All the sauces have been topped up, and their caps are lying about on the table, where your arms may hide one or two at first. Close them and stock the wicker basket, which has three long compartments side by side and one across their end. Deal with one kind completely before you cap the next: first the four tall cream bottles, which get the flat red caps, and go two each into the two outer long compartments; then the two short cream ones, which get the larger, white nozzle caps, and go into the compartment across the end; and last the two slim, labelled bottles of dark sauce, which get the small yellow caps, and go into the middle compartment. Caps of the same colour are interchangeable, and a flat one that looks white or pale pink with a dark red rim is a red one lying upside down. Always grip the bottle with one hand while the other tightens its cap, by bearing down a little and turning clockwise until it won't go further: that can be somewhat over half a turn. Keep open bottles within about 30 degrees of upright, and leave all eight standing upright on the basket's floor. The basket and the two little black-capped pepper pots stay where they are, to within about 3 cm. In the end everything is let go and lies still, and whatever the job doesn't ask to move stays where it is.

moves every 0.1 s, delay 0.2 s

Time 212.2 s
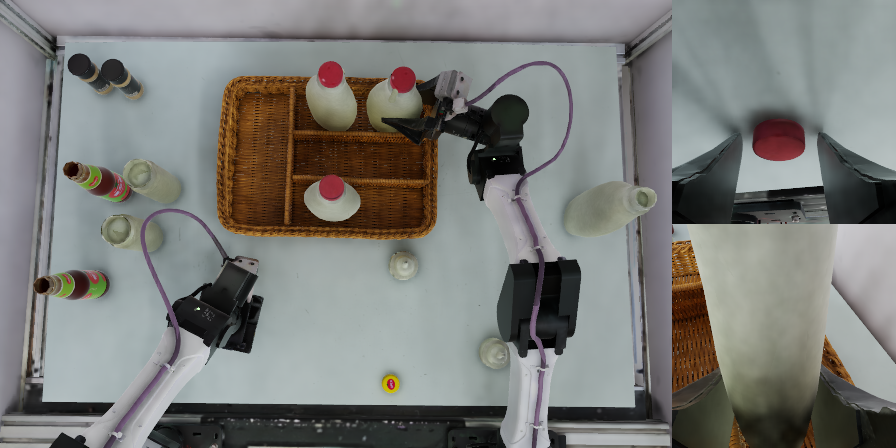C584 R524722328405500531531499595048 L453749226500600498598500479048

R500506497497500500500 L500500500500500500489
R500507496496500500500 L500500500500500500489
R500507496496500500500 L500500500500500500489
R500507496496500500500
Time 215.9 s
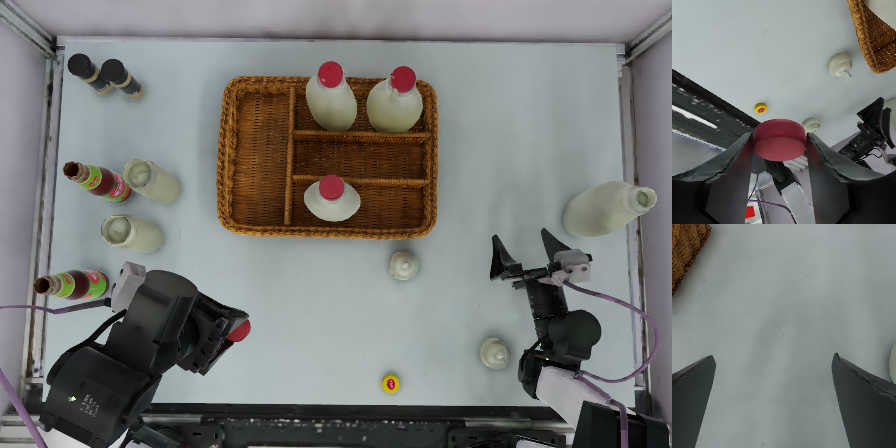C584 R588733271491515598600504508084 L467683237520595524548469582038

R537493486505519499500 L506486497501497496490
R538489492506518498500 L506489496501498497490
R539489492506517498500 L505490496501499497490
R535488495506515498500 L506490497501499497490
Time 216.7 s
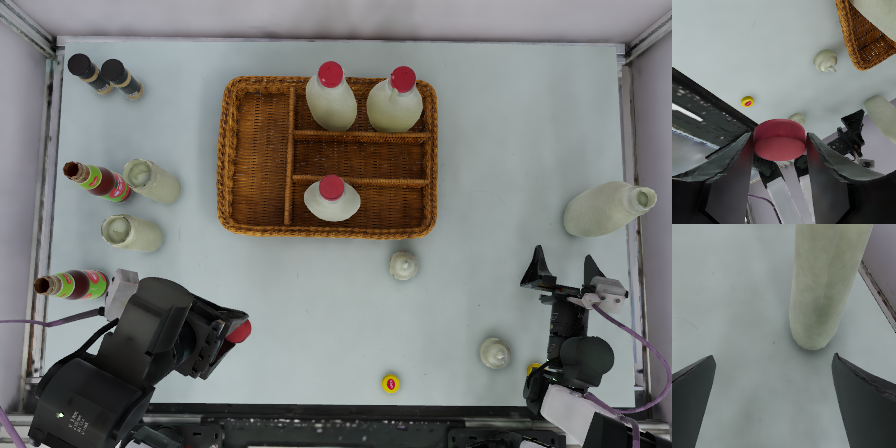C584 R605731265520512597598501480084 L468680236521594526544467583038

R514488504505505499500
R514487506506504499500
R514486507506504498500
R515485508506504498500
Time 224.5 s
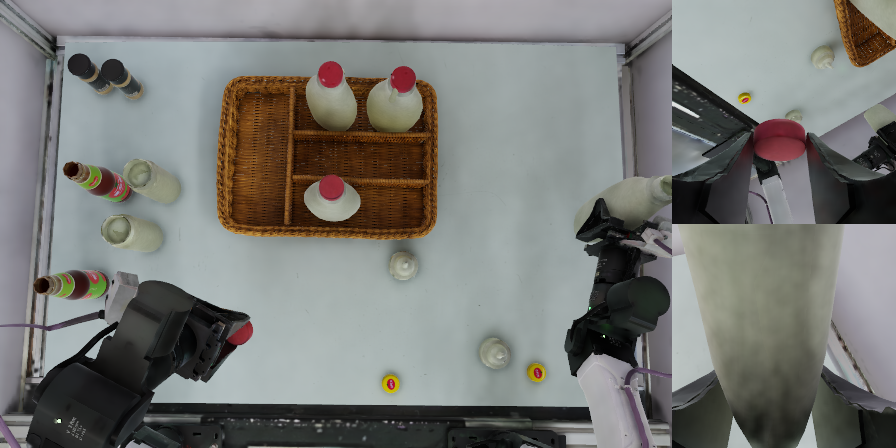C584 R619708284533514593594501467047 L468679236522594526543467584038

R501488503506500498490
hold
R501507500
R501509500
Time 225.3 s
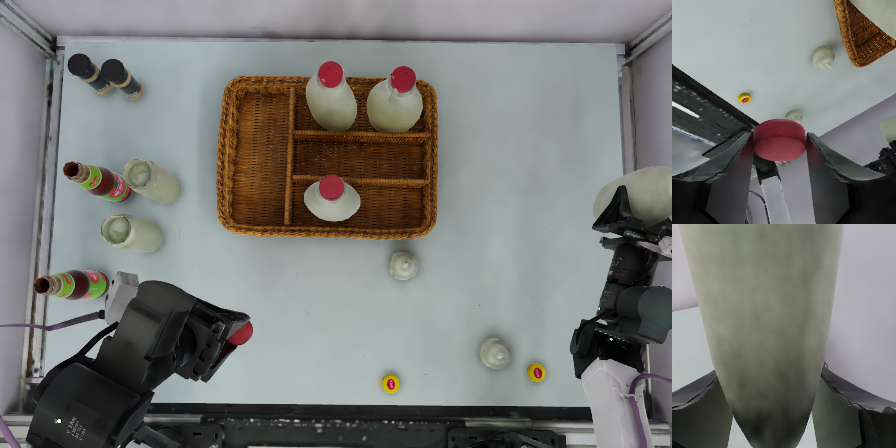C584 R619698285533501594594500467047 L468679236522594526543467584038

R500506498
R499504498
R499504498
R492503496499499500490 L502500502499495500490
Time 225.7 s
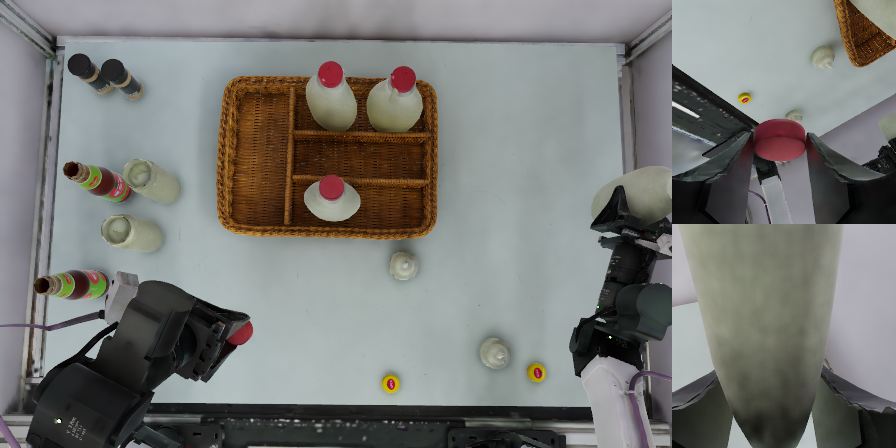C584 R619700286533503594594500467047 L468679236522594526543467584038

R487502494499498499490 L505500504499490499490
R473500490500496498490 L513500505497487498490
R461493488502494497490 L519501506496484498490
R464486488503495496490 L517501508497485499490
R463480488505494495490 L516504508496486500490
R465482487505495495490 L513505507497487500490
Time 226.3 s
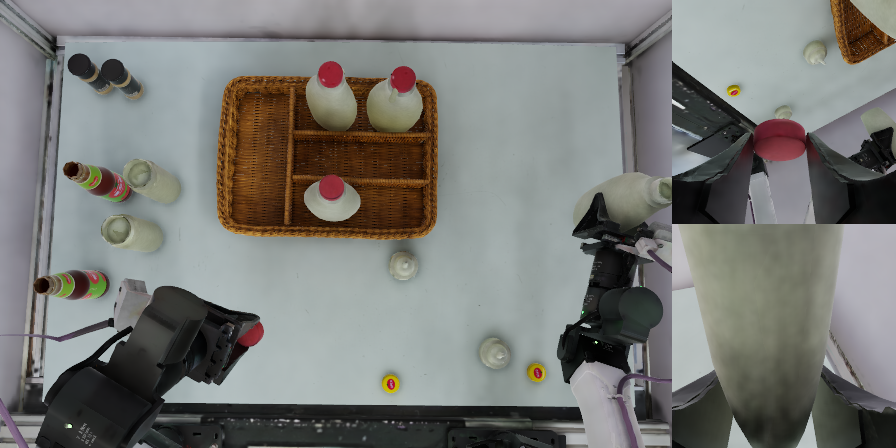C584 R609703283527506596596500473047 L474678235523594526535467588038

R461488484503495495490 L514504507497488500490
R470492487502496495490 L510504505498490500490
R469491488503495495490 L507504506498491501490
R470492486503495495490 L504504506498493501490
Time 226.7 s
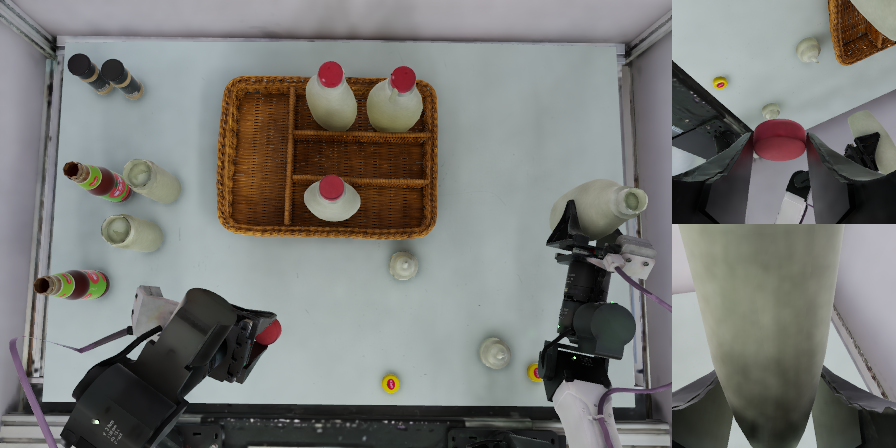C584 R597699280520501598598498480047 L479678236522594525528469591038

R464494483502495495490 L505504506498494502490
R471492487503496496490 L503505505499495502490
R469490487503495496490 L501505503499496502490
R471493486503495496490 L498505502499497503490
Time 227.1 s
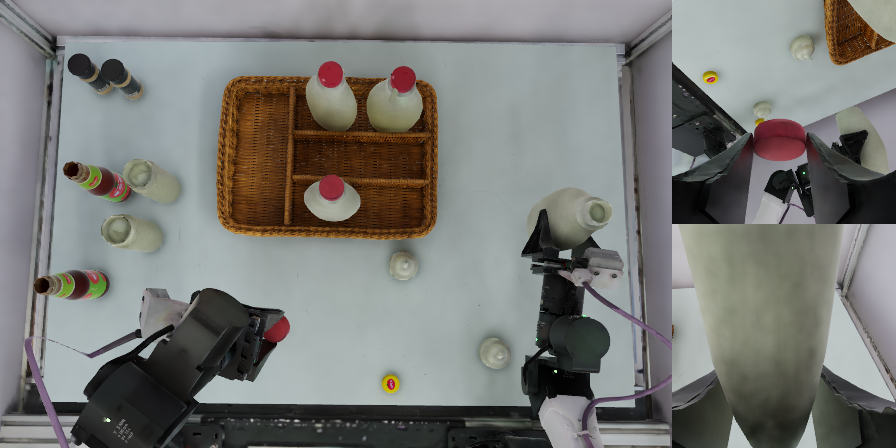C584 R585698277512499599599495488047 L482678237522594526524469592038

R466496482502495495490 L497505503499497503490
R472496486502495495490 L497505503499497503490
R470494486502495495490 L497505503499497502490
R471495486502495495490 L497505502499498502490
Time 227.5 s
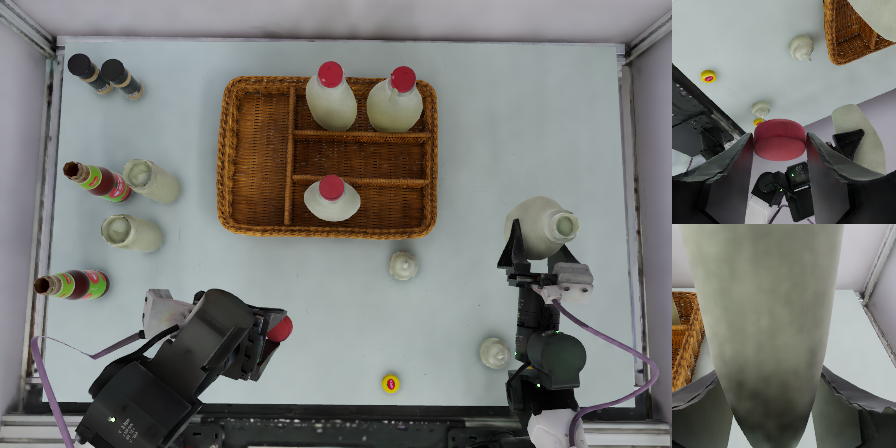C584 R574697273504496600600493495047 L482678237522594526523469592038

R466497482502494495490 L498504501
R472498486502495496490 L498504500
R472498485502494496490 L499504500
R473498485502495496490 L499503499
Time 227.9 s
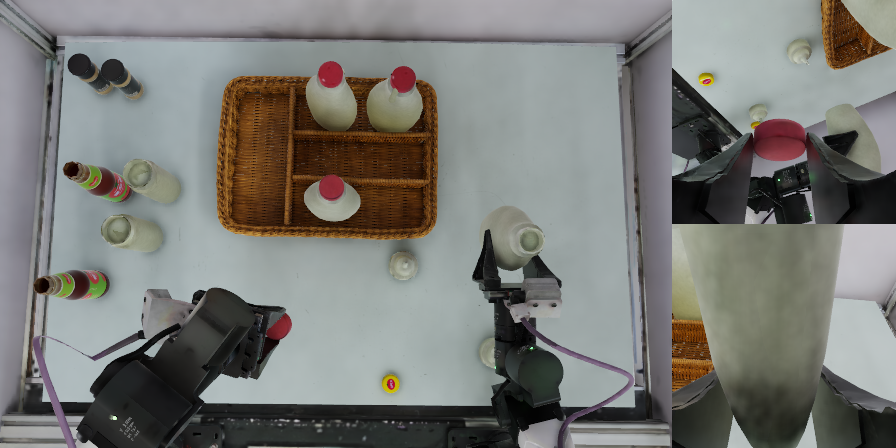C584 R561695269494493600599490505047 L481679238520594526522470593038

R467497482503494496490 L499502499
R472495485503494496490 L499502499
R471495485504494497490 L499502499
R472496485504494497490 L499502499
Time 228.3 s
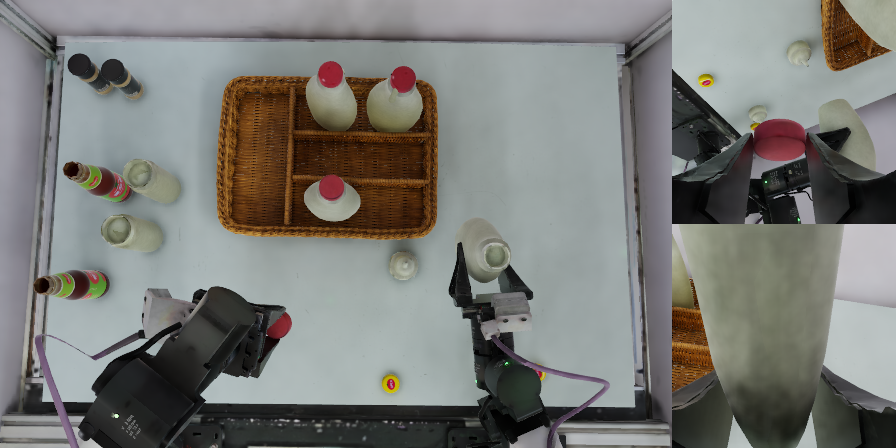C584 R551695264486492599598488513047 L481679238520594526522470593038

R467497482504493497490 L499502499
R470498485503493497490 L499502499
R470501487503493496490 L499502499
R470506488502493496490 L499502499
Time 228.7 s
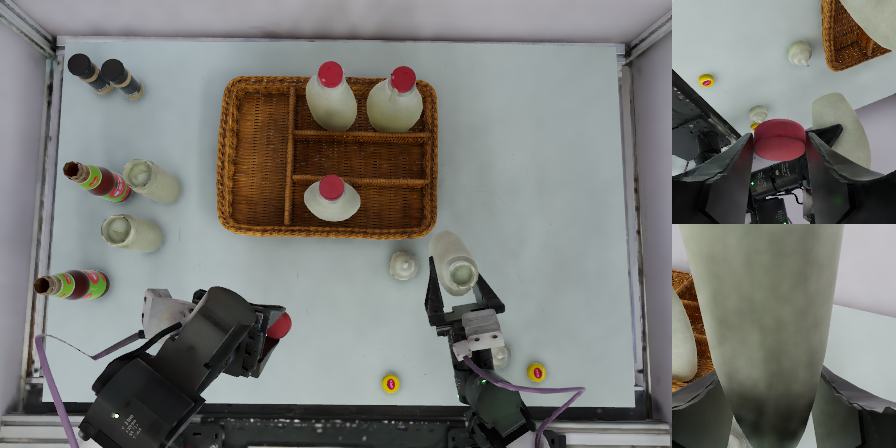C584 R541694259477489597597487521047 L481679238520594526522470593038

R464511487501492495490
R468511488500492495490
R468514489500492495490
R468515491501492495490
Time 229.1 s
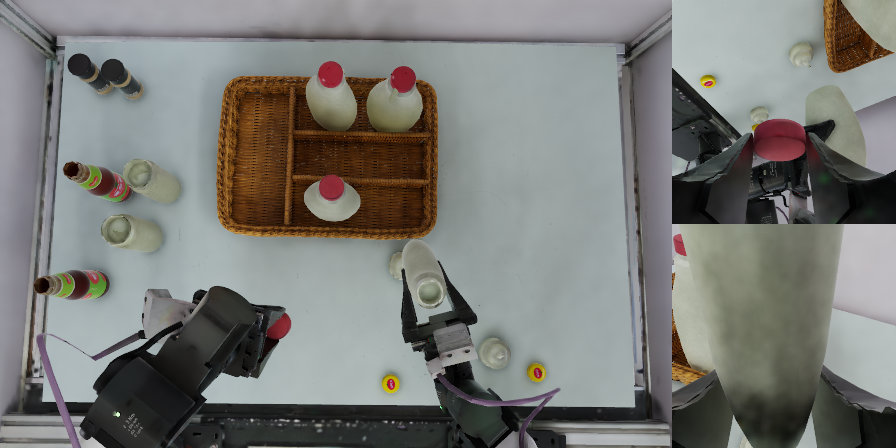C584 R530695255468488594594485530047 L481679237520595525522470593038

R463518492501491495490
R469516493501492495490
R468516494501491495490
R469515497502491495490
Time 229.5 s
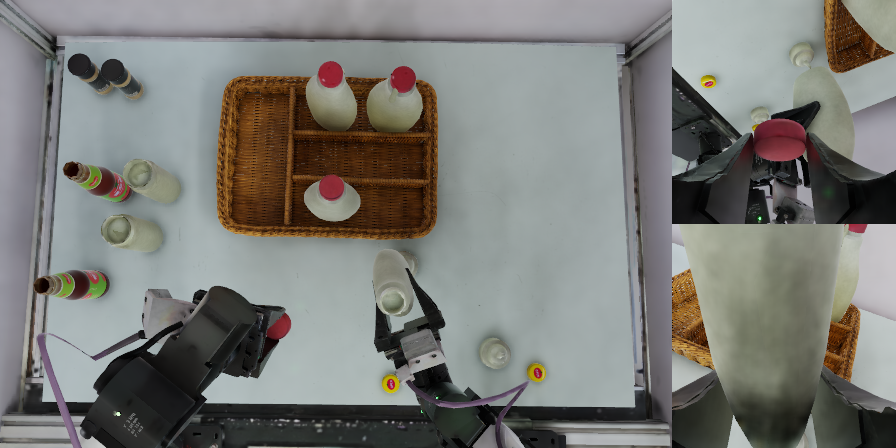C584 R520702253460492591591481538047 L481680237519595525522471593038

R462518497502490495490
R465515497502490495490
R461511499503490495490
R460504502505490497490
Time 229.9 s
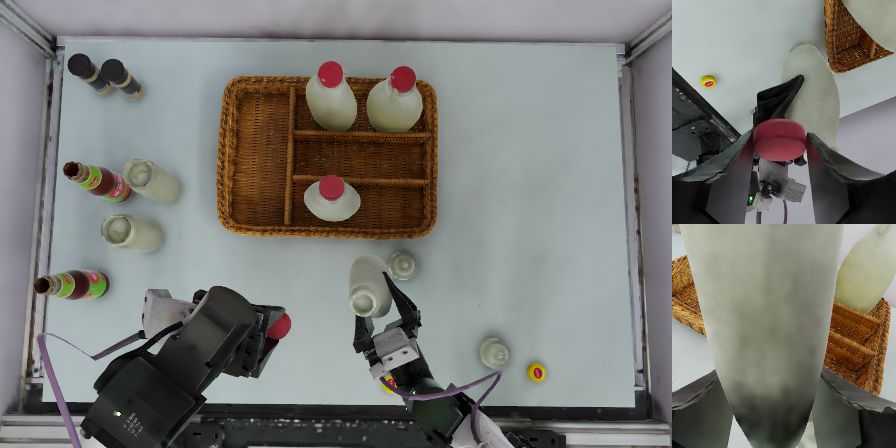C584 R513712251453498588586476545047 L481680237519595525522471593038

R455503504505490498490
R461504502505491498490
R463502500504492498490
R467498501505493499490
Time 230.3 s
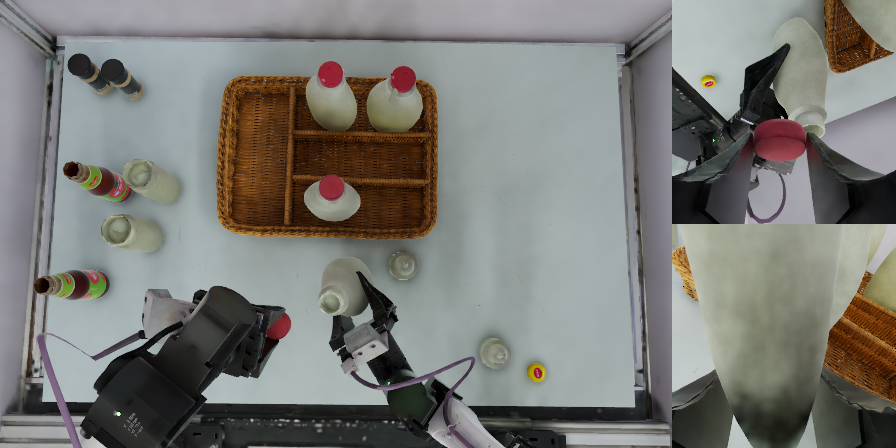C584 R502719251446501584580472552047 L481680237519595525522471593038

R468493502505494500490
R471492503505494500490
R476494502504495500490
R480494501504496500490
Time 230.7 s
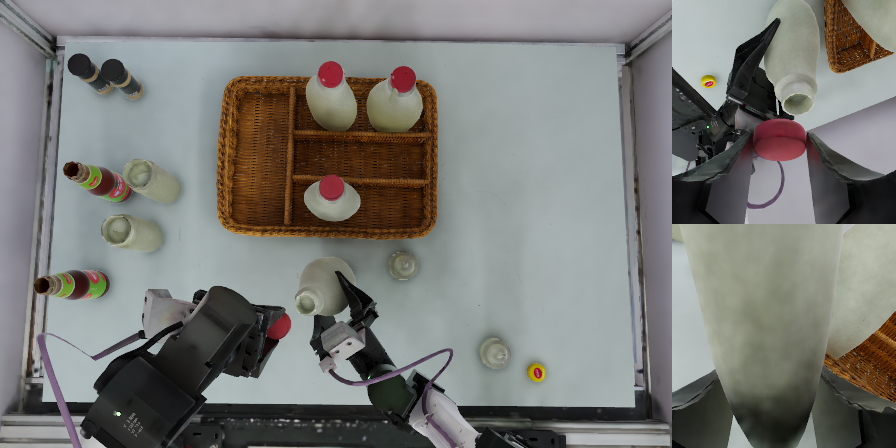C584 R495721252442501582578470555047 L481680237519595525522471593038

R482494501504496499490
R482494501504496499490
R482492501504496500490
R481493501504497500490
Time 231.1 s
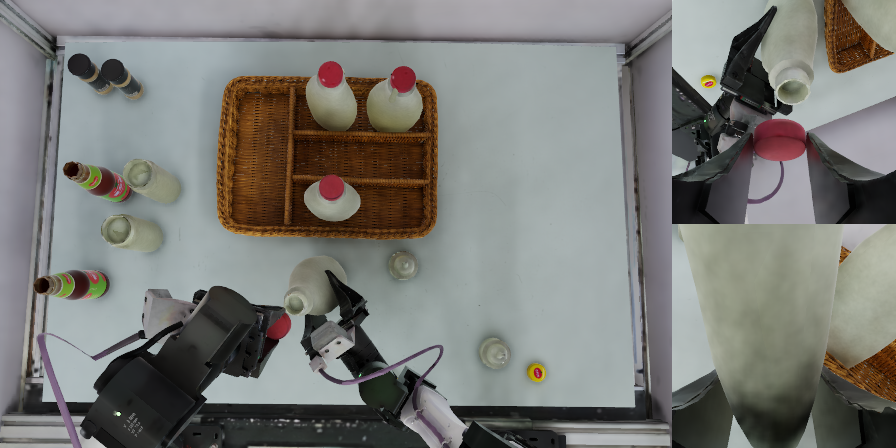C584 R492722252440500580576469557047 L481680237519595525522471593038

R481494500503496500490
R484493500503497500490
R488492501503498500490
R491492502503498500490
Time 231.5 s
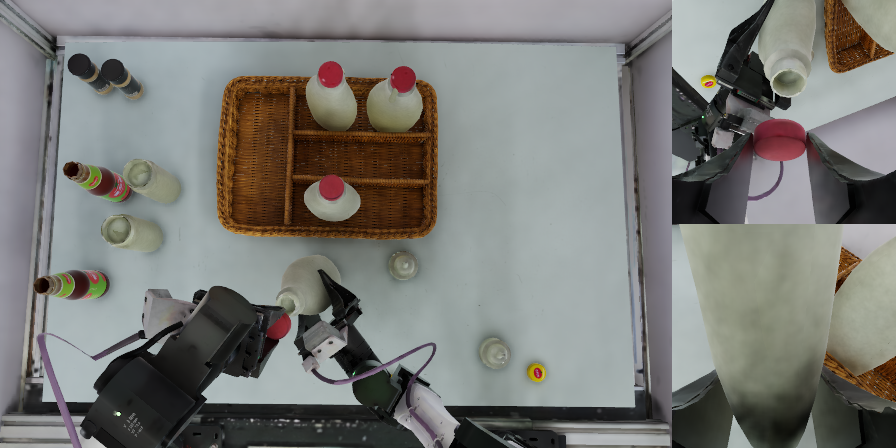C584 R489722252439500579575468558047 L481680237519595525522471593038

R491493502503498500490
R491493501503498500490
R492493501503498500490
R492493501
R495495500
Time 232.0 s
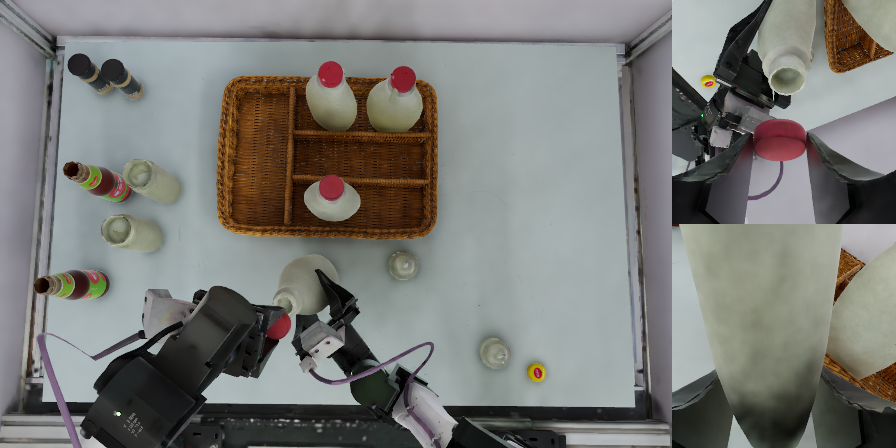C584 R488722252439499579575467558047 L481680237519595525522471593038

R497497499
hold
hold
hold
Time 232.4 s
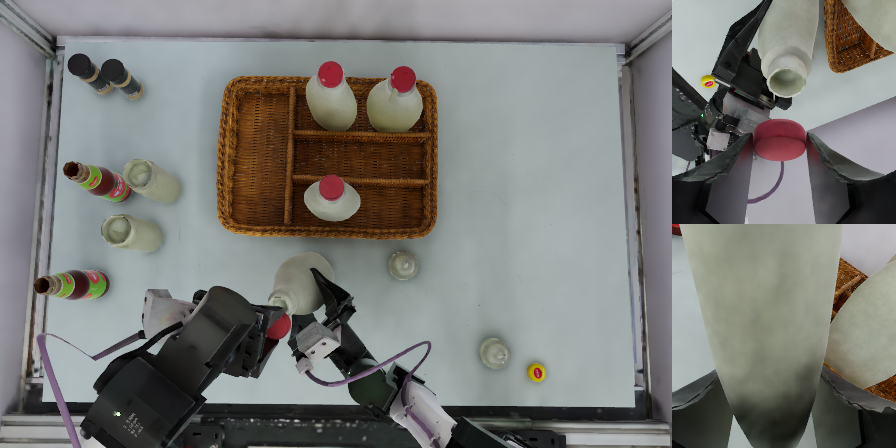C584 R487720252437497578574467558047 L481679237519595525522471593038

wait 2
L498503505501501499490
L497505509501501497490
L495511513501501497490
L495514516502501497490
L499510513502502497490
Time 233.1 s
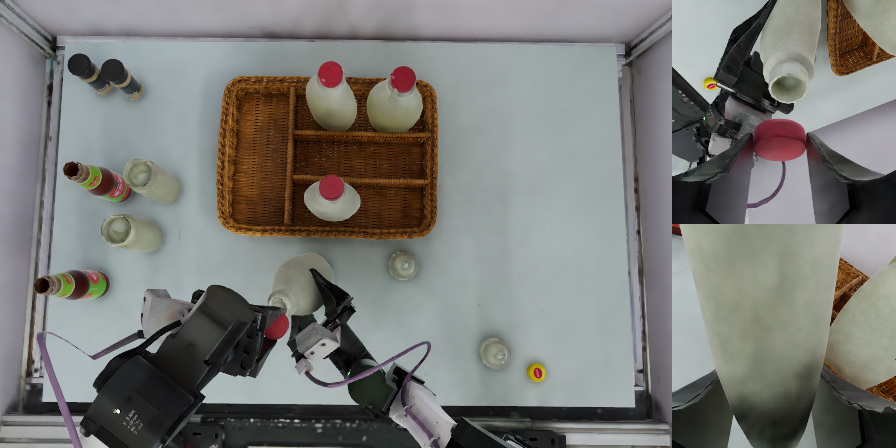C584 R486720252437497578574467558047 L479683238519595524521472594038

L503509510503502497490
L506507509503502497490
L506506507502502498490
L505504507502501498490
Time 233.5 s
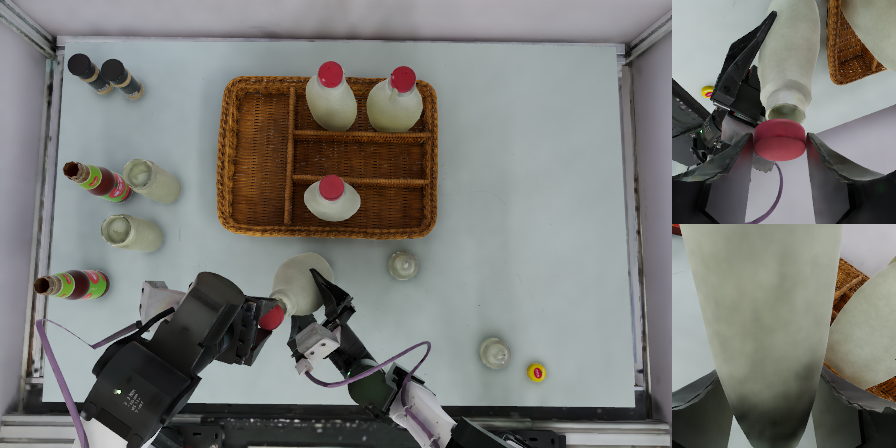C584 R486720252437497578574467558047 L478686240520595524521472594038

L505504508502501498490
L505506507
L505505507
L505504507
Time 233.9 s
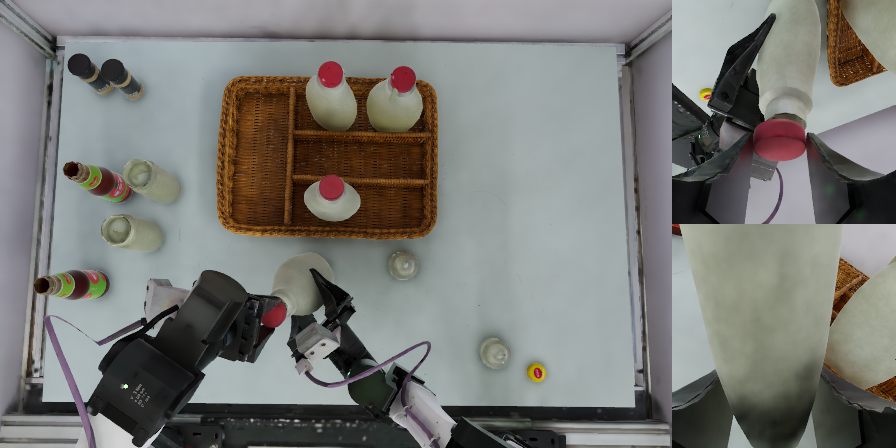C584 R486720252437497578574467558047 L479688241520595524521472594038

L504503506
L504505505
L503506504
L502507503
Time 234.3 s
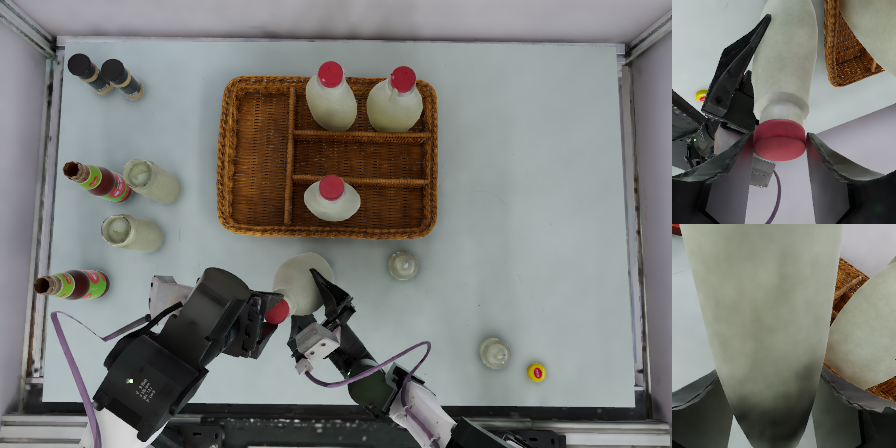C584 R486720252437497578574467559047 L480690242521594525521470593038

L502506502
L502506502
L502505502
L502505502
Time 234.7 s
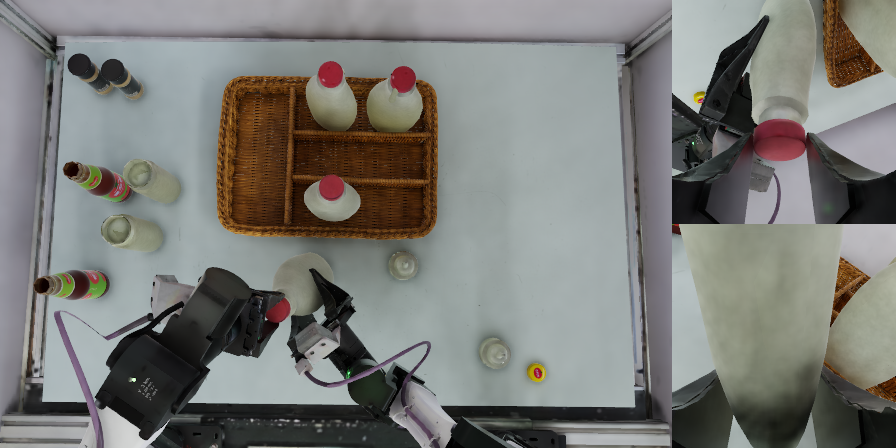C584 R486720252437498578574466559047 L480690242522594526521469593038

L502505502
L502505502
L502504502
L501504502
L501503502
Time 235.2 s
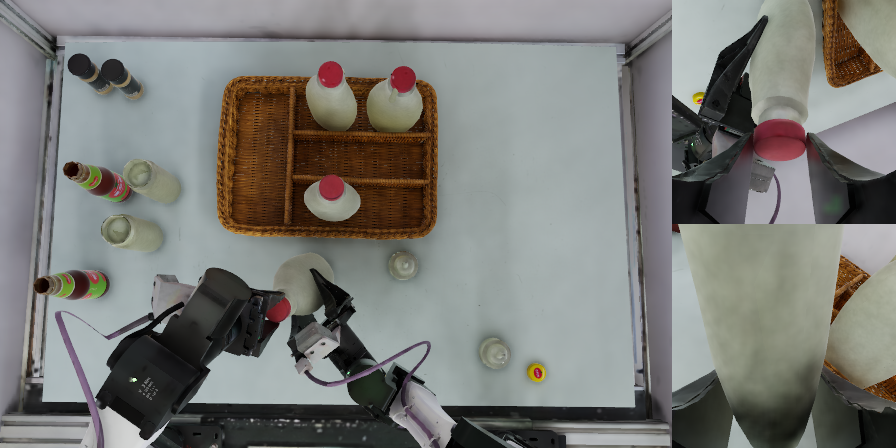C584 R487721252437498578574467559047 L480691242522594526521469593038

L501503501
L501503501
L501503501
L500503501
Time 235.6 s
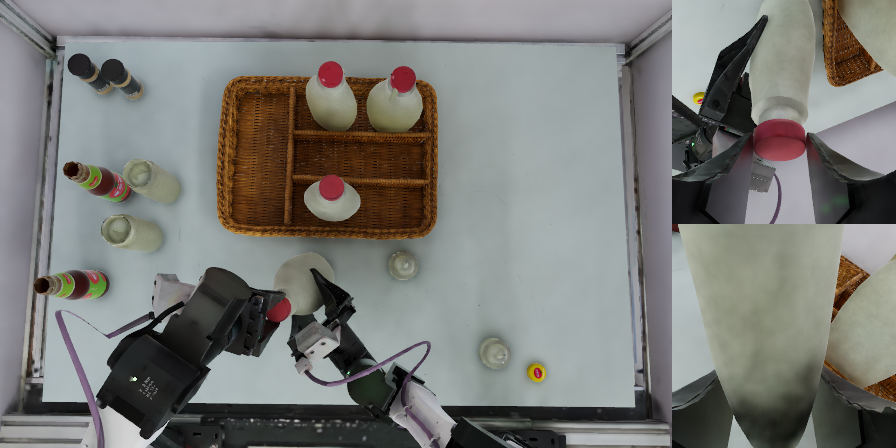C584 R487721252438499578574467558047 L480691242522594526522469593038

R499498500 L500502501
R499497500
R498497500
R498497500
R498496500
R498496500 L500503502500500501507
R498496500 L501506502
R498496500 L500506502505522507500
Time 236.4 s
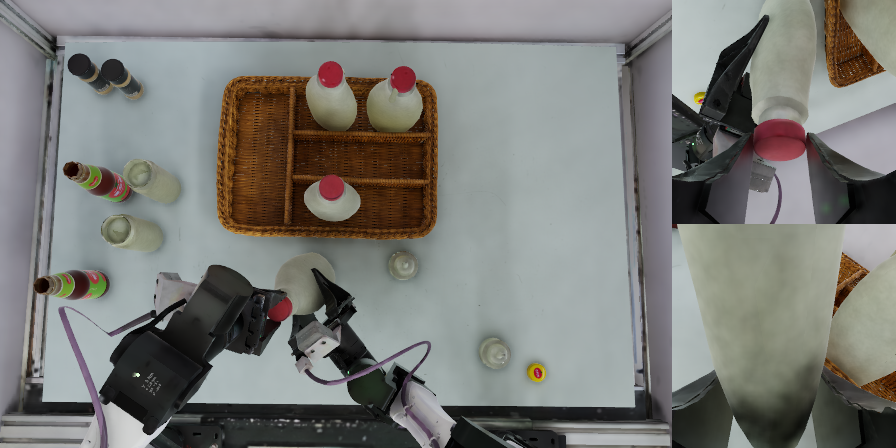C584 R487721252438499578574466558047 L480692242522594525522470593038

R498495499 L500505502511544513500
R498494499 L500503501515563519500
R498491499502499503490 L500500500518574521500
R497489499502499504490 L501497500516565518500
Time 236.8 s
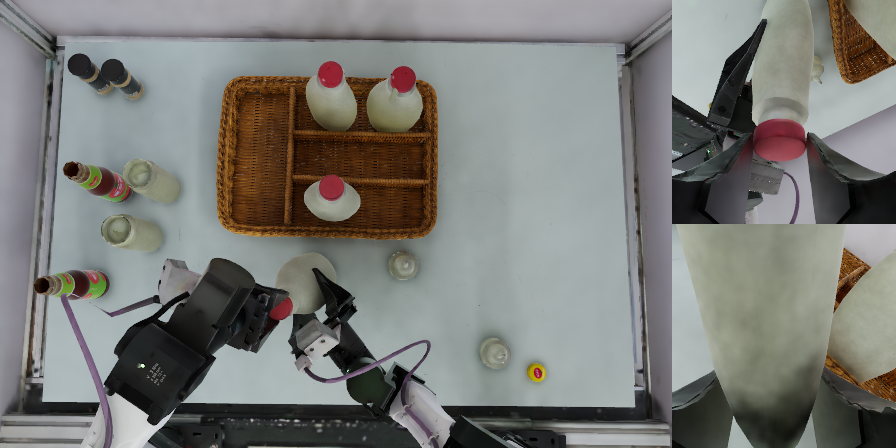C584 R488723253438502579574466558047 L481693243522594524548468582038

R497489498502499504490 L501496501514553515500
R497489498502499504490 L500496500516557517500
R497489498502499504490 L499496500518566519500
R497489498502499504490 L499496500521575522500
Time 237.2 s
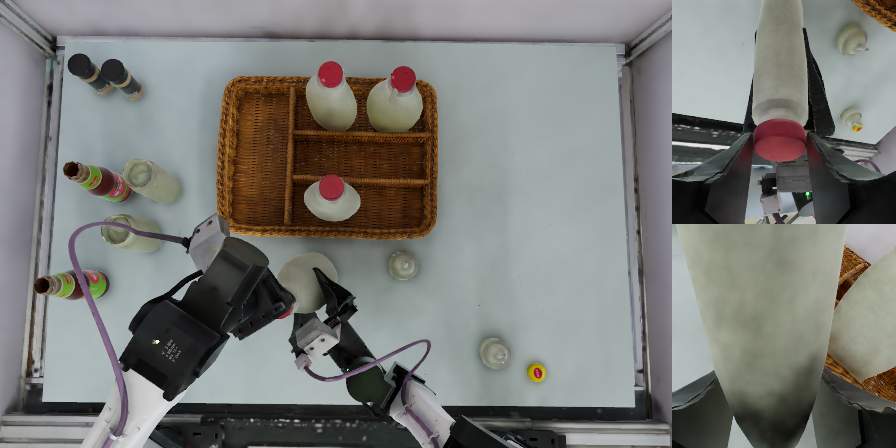C584 R488723253438502579574466558047 L481693244523595523587469539038

R497489499502499504490 L498496499522580523500
R497489499502499504490 L500496499519567520500
R499489500502500504490 L501493500516554516500
R501489503502502504490 L501491502517556516500
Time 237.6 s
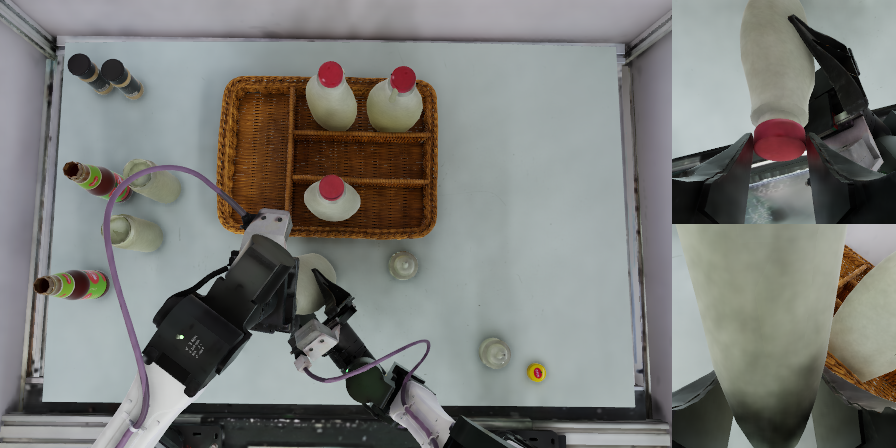C584 R486723252437502577572466560047 L482694243522595522594485469038

R501489503502502504490 L501491503519564518500
R502489503502502504490 L501491503521574520500
R502489503502502504490 L500491504522578521500
R501489503502502504490 L500491503519567518500
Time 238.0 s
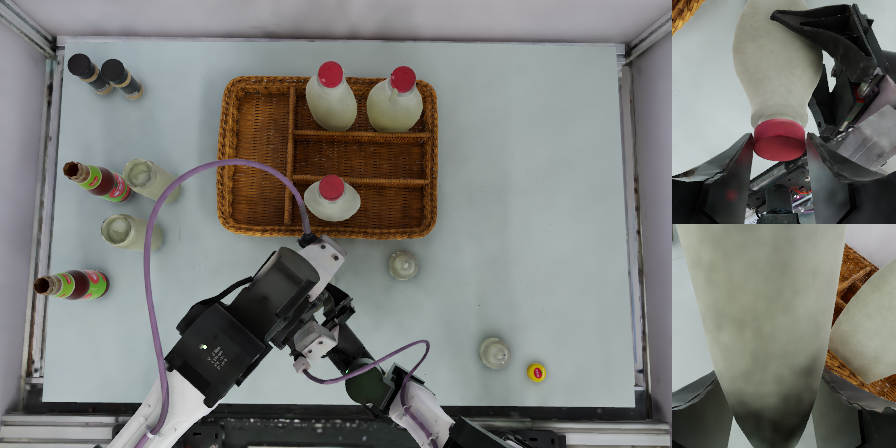C584 R486723251436502577572466560046 L483694242521595522564503423038

R501489502502501503490 L500492501516554514500
R500489502502501503490 L500491501517557514500
R500489502503500504490 L500491500519565516500
R499488501503500504490 L500490500521575518500
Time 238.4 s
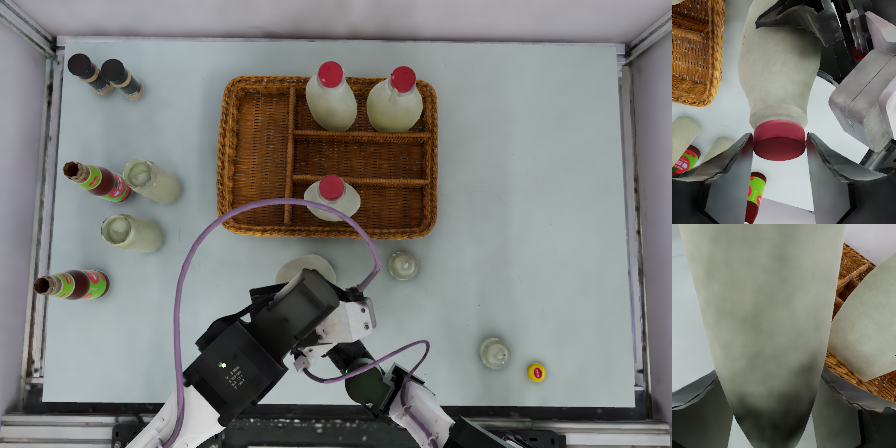C584 R487724252438502578573466559046 L483695243520596522509520402038

R499488501503500504490 L500490500522580520500
R499489501502500504490 L499491499519570518500
R498490501502499503490 L500492495515559515507
R498492501502499503490 L503492493510539509500
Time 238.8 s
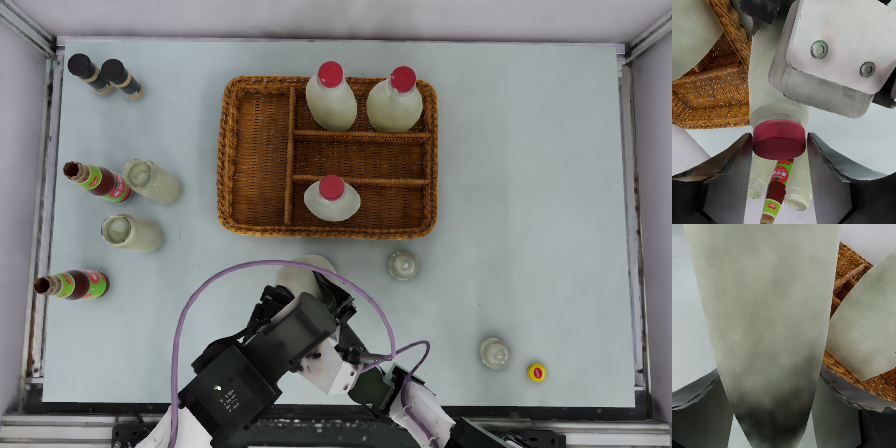C584 R487722252438501579574466558046 L481695243519595525440531426039

R498494501502499503490 L504493493506525505500
R498495501501499503490 L504494492503516503500
R498496500 L504495492502511501500
R498496500 L503495492501509500500
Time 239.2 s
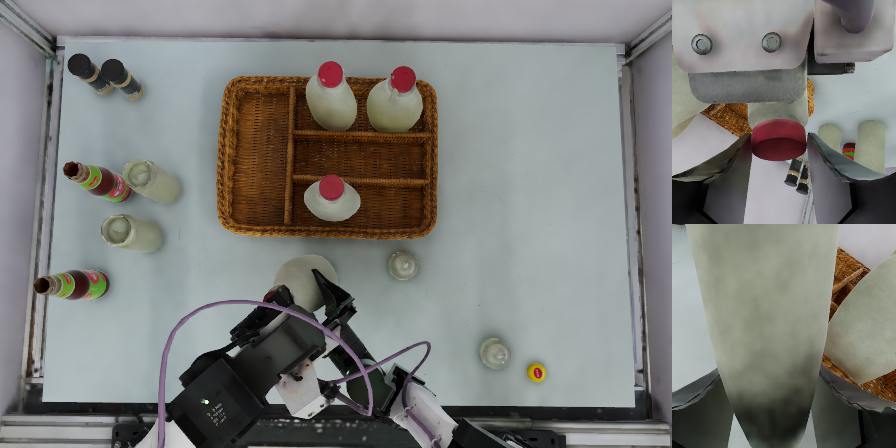C584 R487722252438500579574466558046 L481694244519595526425531442039

R498496500 L503495492501507500500
R498496500 L503495492500506499500
R498497500 L503496493500504499500
L502498494
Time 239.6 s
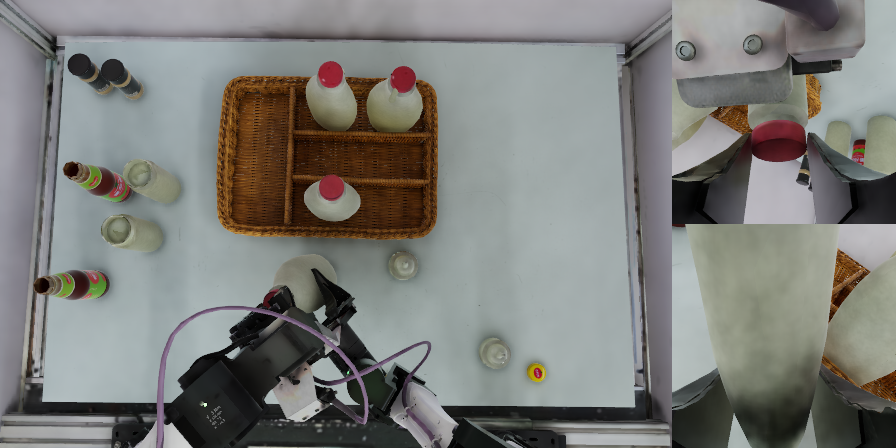C584 R487721252438499578574466559046 L481694243519594527421531447039

L502499496
L502500498
R501502501 L502501499
R501502501 L502501499
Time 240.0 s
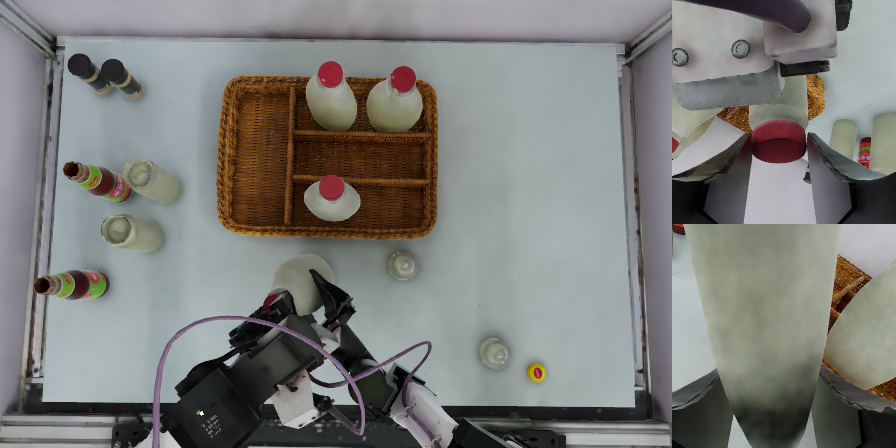C584 R486720252436498577573467559046 L482693242520594527420531449039

R501502501
R501502501
R501502502
R501502502
R501502502 L501500500499499499516
R501502501 L501500500499499499516
R501502501 L500500501499498500513
R504510499499501497490 L496499504502497502500
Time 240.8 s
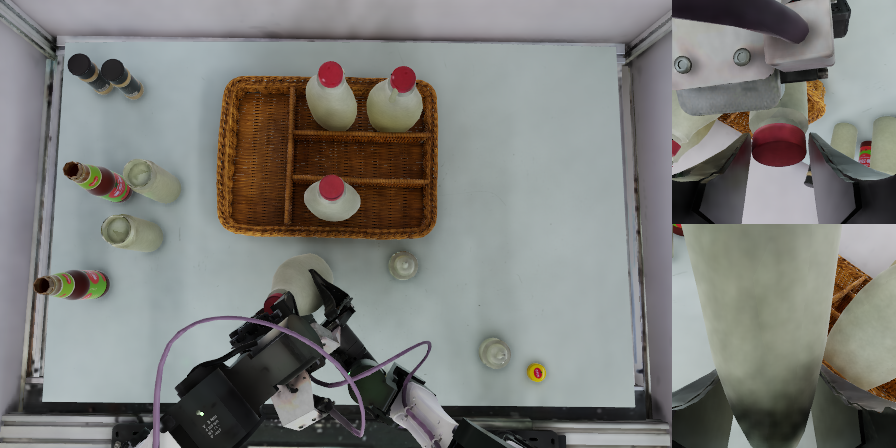C584 R485718252436495577574468559046 L483693241523594524420532450053

R505516498497501494490 L494498506503497502500
R505516498497501494490 L494496506503497502500
R505516499497501494490 L494496505503498502500
R505516499497501494490 L493487502503498502500
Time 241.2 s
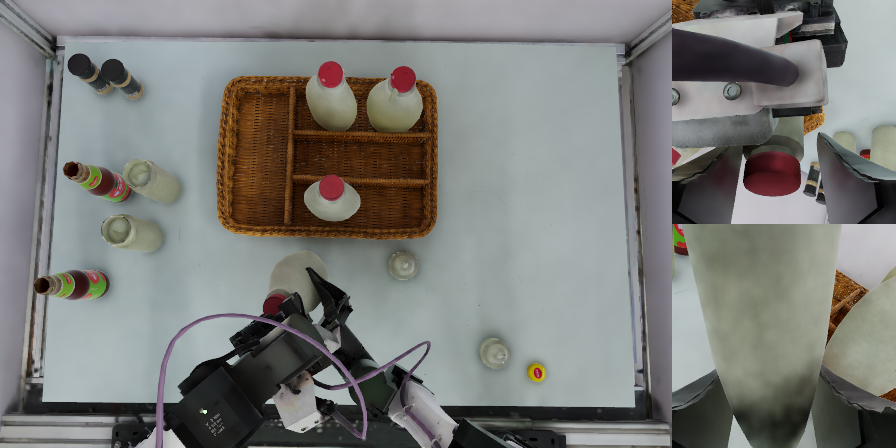C584 R485716252437493577575469559046 L484694240523595522420531449054

R505515499498501495490 L491477499503499501500
R505513499498501496490 L493472495
R504510498499501497490 L494472492
R502508499 L496483493495478495500
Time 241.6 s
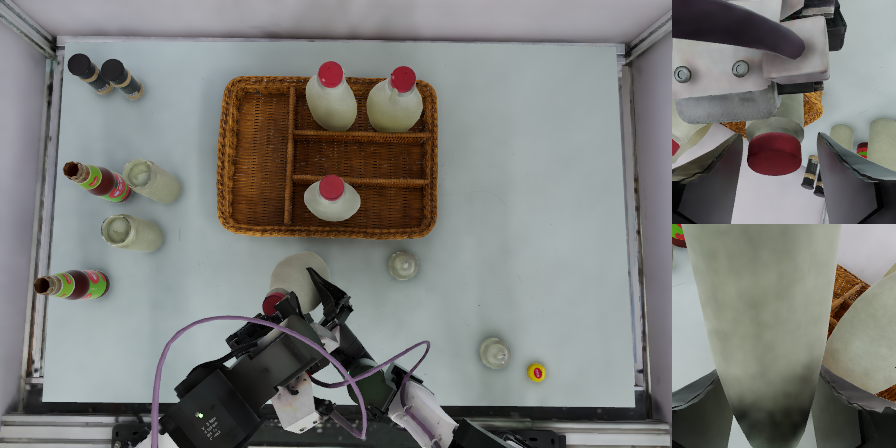C584 R486718252437496578574468559046 L482689241522594525421532448054

R501505499 L497491494489456489500
R500504494496494497490 L499498497484437483500
R500504489492489496490 L498502497481427480500
R507489486489484498490 L497500497481423478500
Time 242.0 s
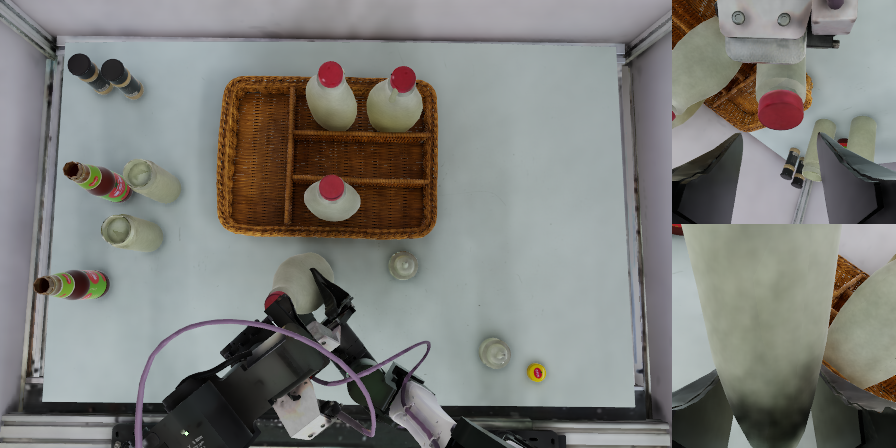C584 R487721252438499578574467558046 L482685240521594525441533426054

R514468485488481503490 L497498497482422477500
R513465489491485505490 L496497498486440482500
R514459492493486508490 L498498497488448484500
R512463492493485507490 L500498496489453485500
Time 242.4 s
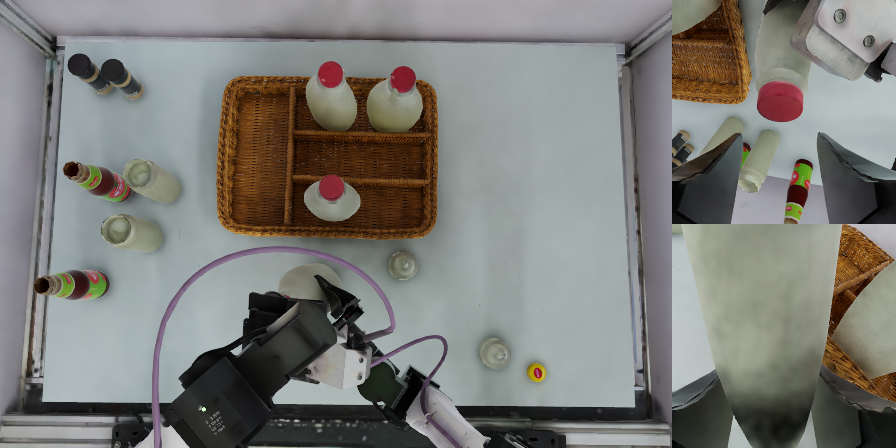C584 R491718249429508570565471570046 L481685240519595525509524403054

R516466490491483506490 L502498498488452484500
R515469492492486506490 L502498499491461486500
R517464495494487507490 L502492500494473489500
R516464496495485507490 L503487500498484492500
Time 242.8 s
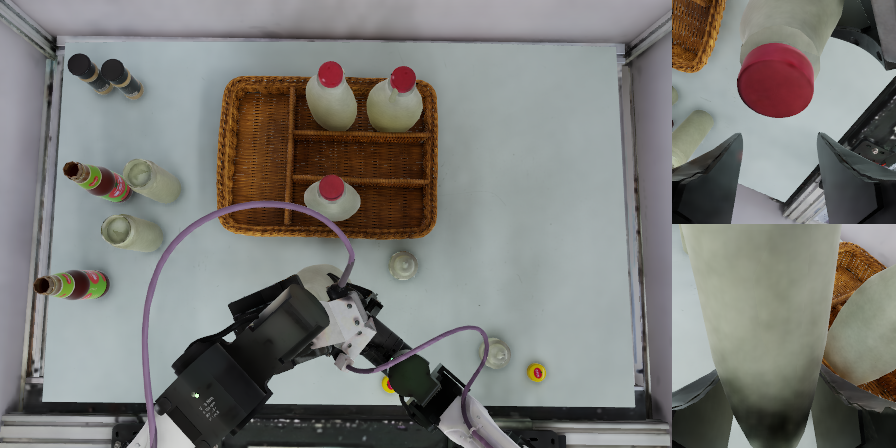C584 R497708250422508562560479577046 L480686239518595525551513415054

R517463498495485506490 L502483501501491494500
R521459507496485507490 L495486503504491496500
R521455513497484508490 L488490505507490497500
R514455512499484508490 L487492505508490498500
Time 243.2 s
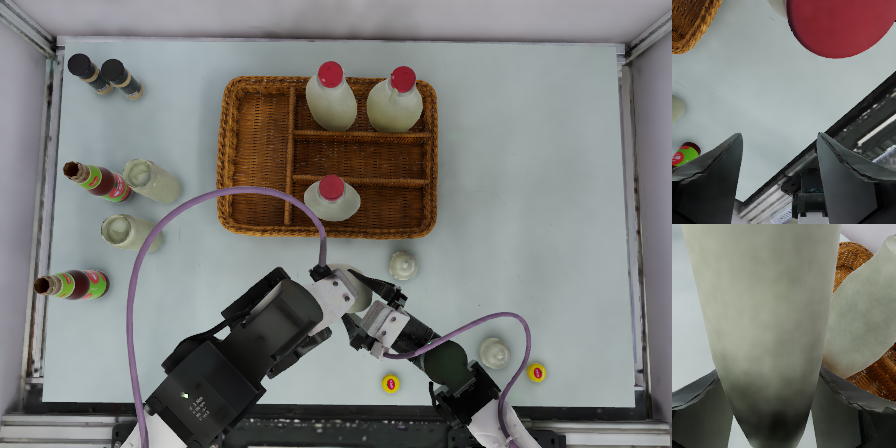C584 R507704252417510555554488584046 L481682238520594527563509423054

R515460516499485507490 L480492505511488497500
R514468517499484505490 L477491507514487496500
R518476522497484504490 L473493509515486496500
R516482520496487503490 L478492511514488496500
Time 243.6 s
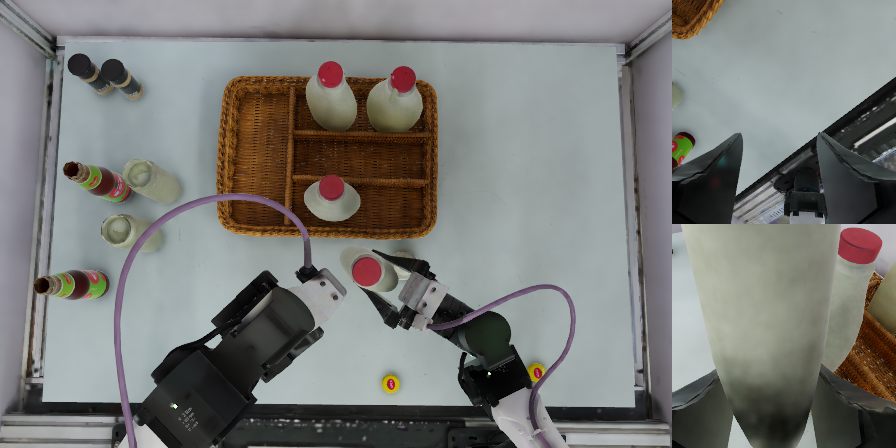C584 R513697258413506549548492587046 L476683237517593532569512429054

R515487522496488502490 L479495515515487496531
R512488522496487503490 L479499516516486497531
R514488528496487503490 L475503516517484497522
R515492535496489503490 L473502520519482497500
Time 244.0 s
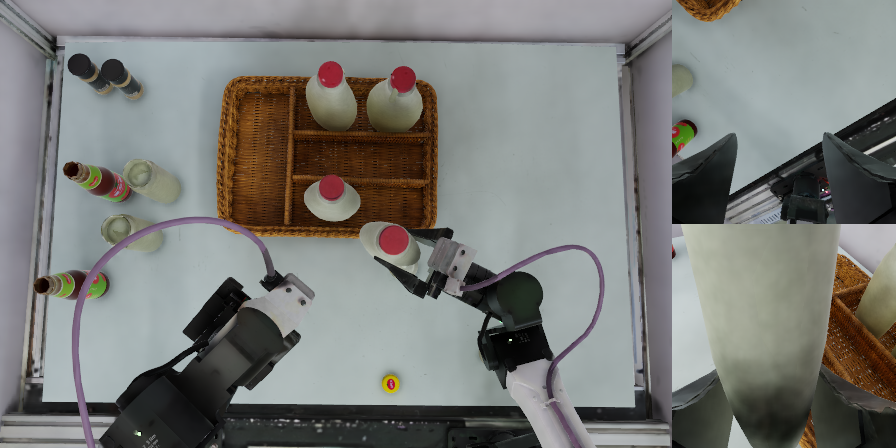C584 R520696267410507543542496590046 L469683237513590542577518438084

R513493538496490503490 L473502524521480496500
R506492530496490502490 L478501525520482496500
R501492522497490502490 L478506528521481496500
R499492517497491502490 L477509531523479496500
